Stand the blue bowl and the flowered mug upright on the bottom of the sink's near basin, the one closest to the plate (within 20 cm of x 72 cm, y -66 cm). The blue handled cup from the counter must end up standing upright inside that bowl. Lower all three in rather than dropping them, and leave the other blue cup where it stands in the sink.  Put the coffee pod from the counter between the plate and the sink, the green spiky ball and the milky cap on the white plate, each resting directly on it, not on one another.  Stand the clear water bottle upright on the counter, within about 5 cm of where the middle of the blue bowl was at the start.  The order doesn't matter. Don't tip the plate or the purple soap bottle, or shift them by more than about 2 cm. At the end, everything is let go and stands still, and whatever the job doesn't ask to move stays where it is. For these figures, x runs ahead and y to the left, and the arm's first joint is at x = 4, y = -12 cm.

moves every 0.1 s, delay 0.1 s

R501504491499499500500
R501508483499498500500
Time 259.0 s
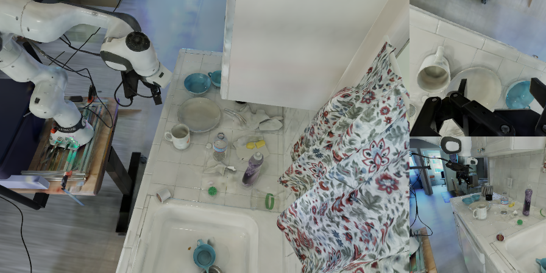C558 R451716437501597526476475594088e333632437

R502516465497495499500
R503522449495493498500
R505530432494491498500
R506535423493490498500
R507538418492489498494
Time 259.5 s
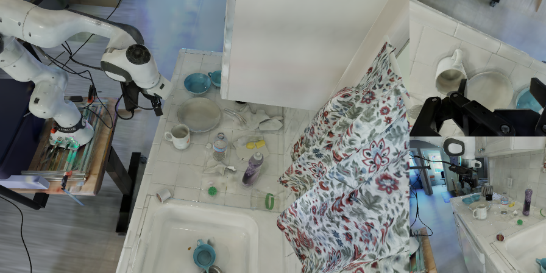C558 R451722424501597523471478593088e337632436

R508538417492488498494
R509537417491488498494
R510536416491488499500
R511535416491488499500
R511535415491487499500
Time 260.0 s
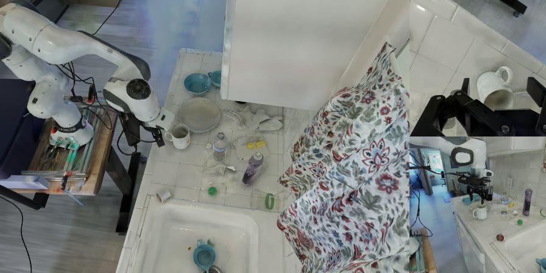C558 R452736394501599515459487590081e348634432

R511535414491487500500
R511536413491487500500
R511534417492488501494
R512532422492489500494
R513526437494491500495
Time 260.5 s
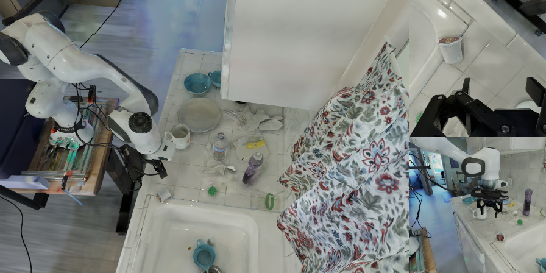C558 R453750365500600505447495585077e364638427

R513520449496492499500
R512513465497494499500
R511507474498495499500
R510503484499497498500
R508500490
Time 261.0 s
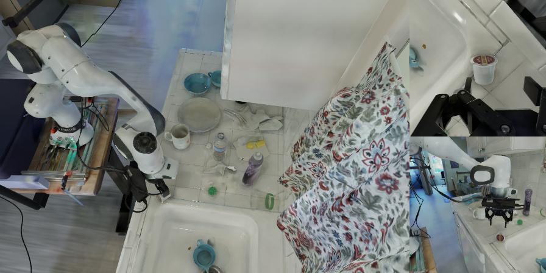C558 R454757349498600500441499580075e374643423

R507499493
R506498495
R505498495
R505498495
R504499495
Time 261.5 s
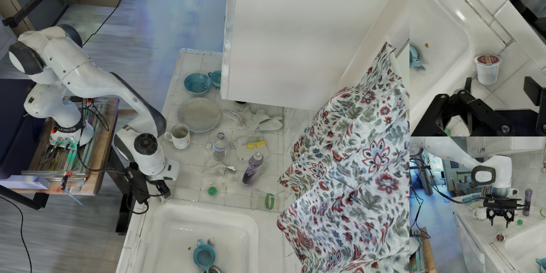C558 R455757348499600500440499580075e375644422

R503500497
R502501498
hold
hold
hold
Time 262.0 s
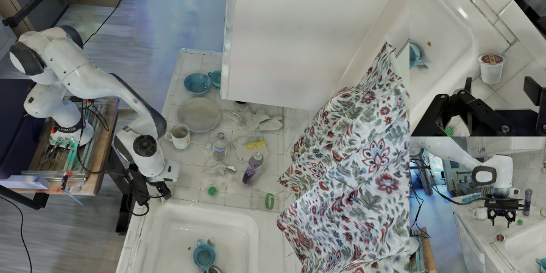C558 R456757347500600500439500580075e376645422

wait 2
R501510501
R503521501
R503534501
R502544502
R499542502
R498536502
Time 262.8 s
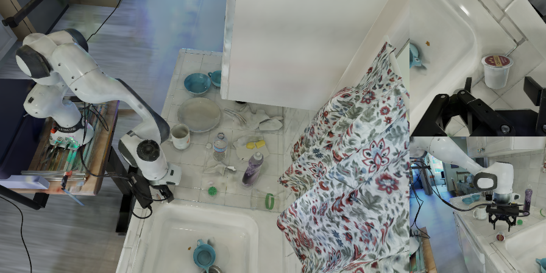C558 R458765347500600500440500580075e379647421

R497525502
R497516503
R497508504
R497503504
R497501505501500500460
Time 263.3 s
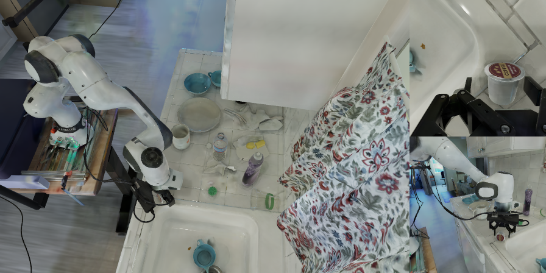C558 R458774346499600500440500580075e384651419

R497500505501500500460
R497500505501500500460
R497500505501500500460
R497500504501500500460
R496500504500500500460
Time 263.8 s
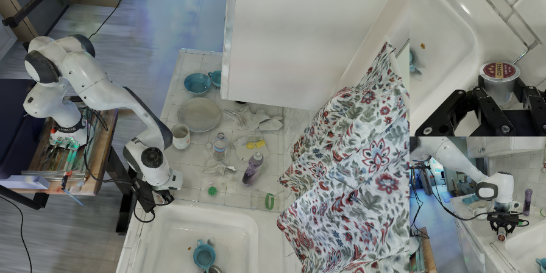C558 R458774346500600500440500580042e384651419

R496500504500500500460
R496500504500500500460
R497500504500500500460
R497500503
R498500501
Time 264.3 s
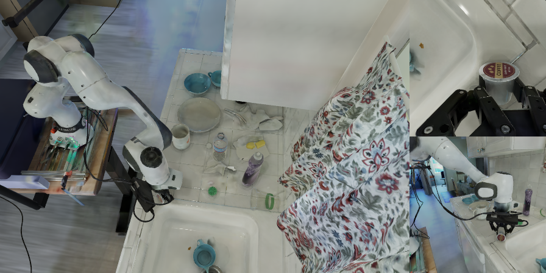C558 R457774347500600500440500580041e383650419

hold
hold
R500491499
R500483499
R500471499
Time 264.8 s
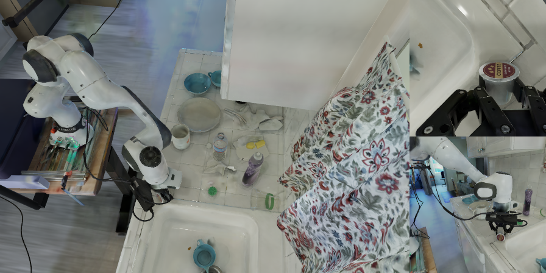C558 R457774348500600500440500580041e382649420

R500460499
R498461500
R497466499
R497477498
R497487497500502503490
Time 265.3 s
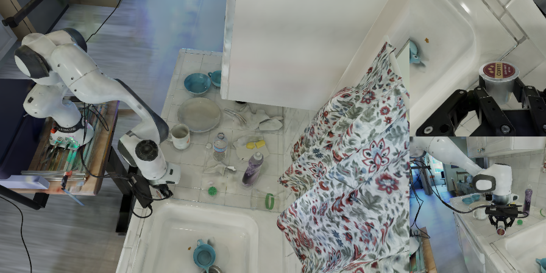C558 R458764348503600500438502579041e378646421

R497493497500502504490
R497495497500502504490
R498495497500502504490
R498494496499502503490
R500494496499501503490
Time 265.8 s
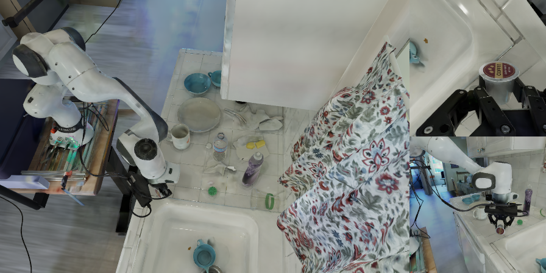C558 R457763348502600501439500579041e377646421

R502495496
R502497498
R502500498
R501502498
R501503498
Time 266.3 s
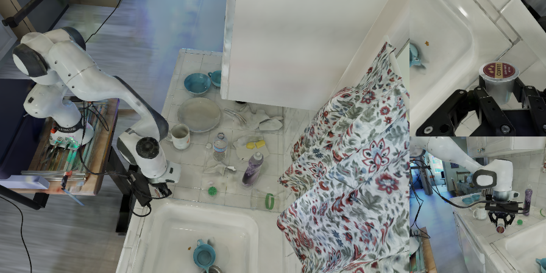C558 R457761348500600500439500579041e377646422

R501503498
R501503499
hold
hold
hold
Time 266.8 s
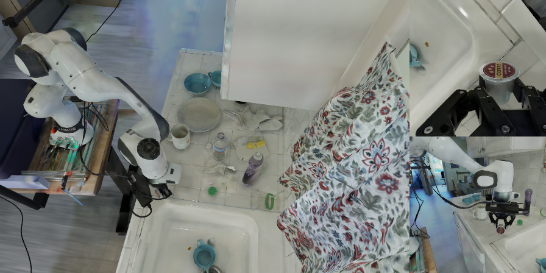C558 R457762347499600500439499579041e378646421

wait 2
R500489501
R500479502
R503462516
R506449531
R511448556501501499490
R514452574
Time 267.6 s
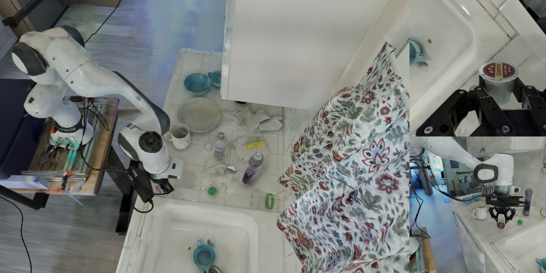C558 R460753350499600499439500579041e376644423

R515465587
R513478594501501499490
R511488596
R510493596
R509494594501502500490
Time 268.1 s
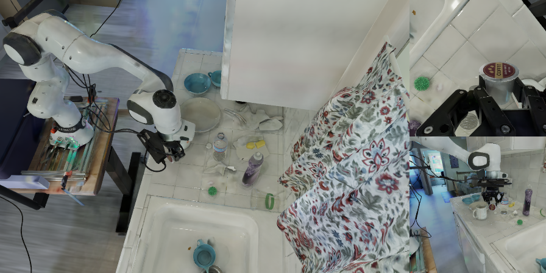C558 R470742381500600499440500580041e368639431

R510493592
R510493591
R510493590
R511499589
R512505587
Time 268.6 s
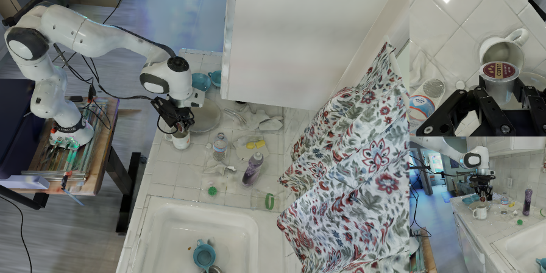C558 R478740417500600500441500581041e367638438

R512524578500501500490
R514541569
R514561546499502499490
R512574527
R507570511
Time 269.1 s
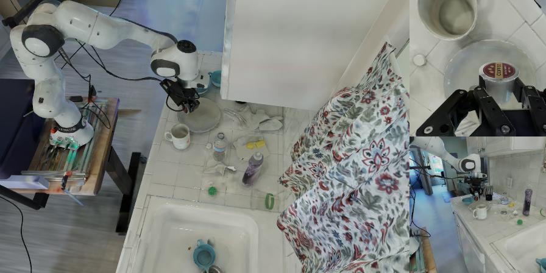C558 R482750444499600500441499581041e372640443

R503559503
R501542502
R501528503502501497490
R500518503503501497490
R499513504503501497490
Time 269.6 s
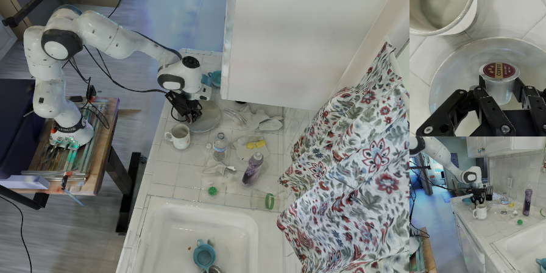C558 R484769445498600498441501581041e381645446

R498509504503501497490
R498506504503501498490
R498504505503501498490
R498503505503501498490
R498503505503501498523
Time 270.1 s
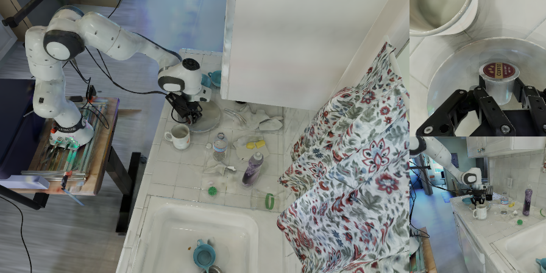C558 R484771445498600497441501581041e382646446

R498503505503501498523
R498502504503501498523
R498501502502500498516
R498500501501500499507
R497498500
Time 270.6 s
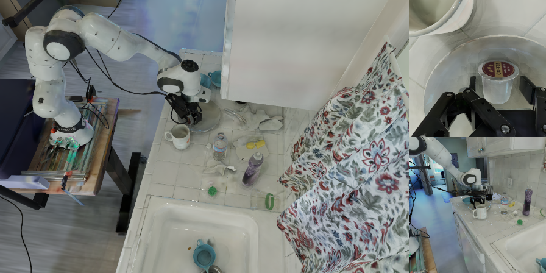C558 R484773446500600500443500582064e382646446

R498497500
R498496500
R499497500
R499498500
hold
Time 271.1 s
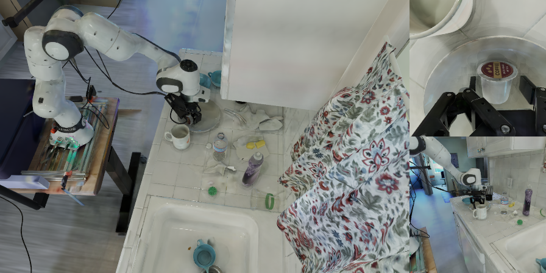C558 R484772446500600500443500582064e381646445

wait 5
R500491500
R500482500
R499468511499500499500
R497457522497500499500
R493461547493500497495
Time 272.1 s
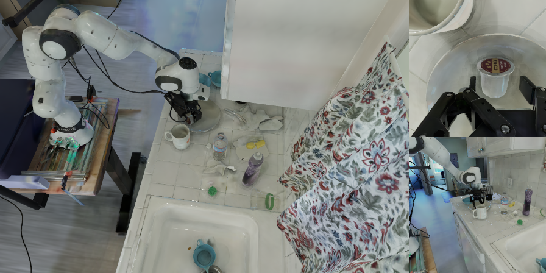C558 R484768447502600501442501581064e379644446

R490469567489501495495
R488480580486502494492
R486488584485502493500
R488491581485503493493
R490490577485503492500
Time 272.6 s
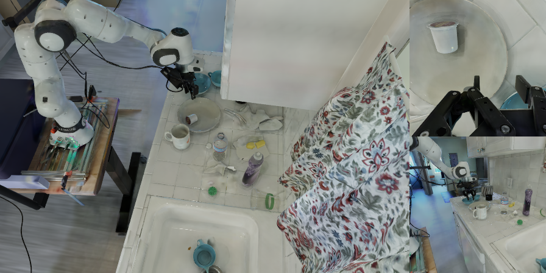C558 R482758475510599491441513580054e372641452

R494489575484503491492
R499489576483504490495
R503493573482504489492
R507498571482504489500
R510505557485504491500
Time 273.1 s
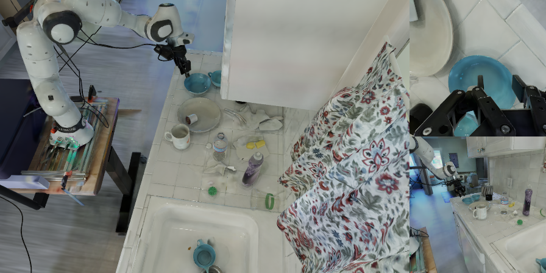C558 R475754506520595475443532576043e371643461

R513509544489504493500
R516511525492504494500
R517511511493504495500
R516507502494504496500
R513503500494503496500
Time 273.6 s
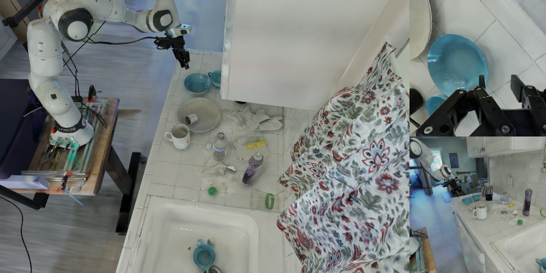C558 R475757521524592468445540573041e375648471

R511499499495503496500
R510498499495503496500
R509498499495503496500
R509498499495503497500
R508499500496502497500
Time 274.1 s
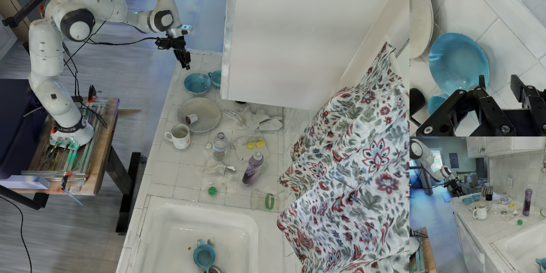C558 R476758520525591466446543573041e376649472

R506501501498502498500
R504501500
R502501499
hold
hold
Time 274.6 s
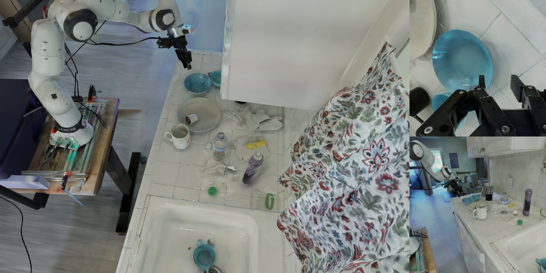C558 R478758521526589463449546573041e377651474

R499499500
R498499500
R498499500
R498499500
R498499499
R499499499
R499499499
R502508496
R505517492
R508527488
R510536487
R511536489
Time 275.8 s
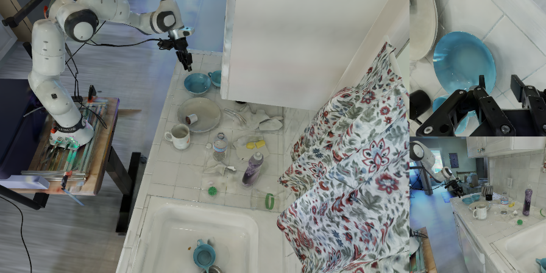C558 R479761518525589461449546573041e378652474

R511532492
R509525495
R507519498502498499500
R505513500503498499500
R504509502503499499500
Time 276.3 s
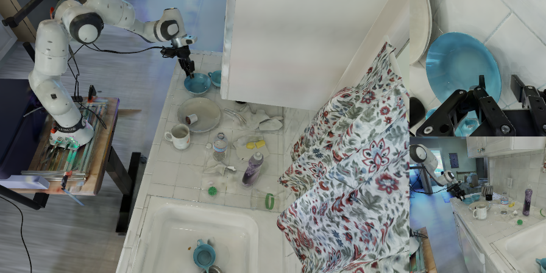C558 R481769515525589461449546572041e381654475

R504507502503499499460
R503506502503499499460
R503506502503499499461
R503506502503499499471
R502506501502499499480
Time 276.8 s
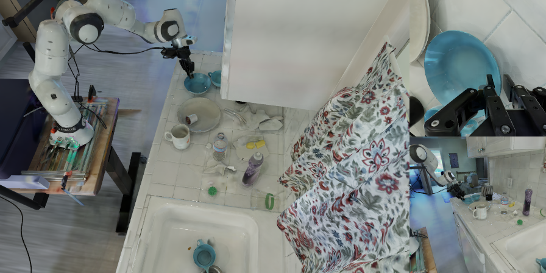C558 R482770515525589462449546572015e382655475

R501505500501499500490
R499504500
R499504501
R498504501
R498504501
R498504500
R498504500
R498504500
R496494500
R494485499
R490472498
R487458497
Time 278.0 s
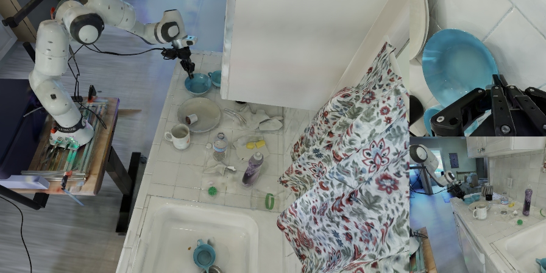C558 R482770515526589463448546572003e381654474

R486456496
R485458494
R486469493
R487479493498500503497
R489485493498500503497
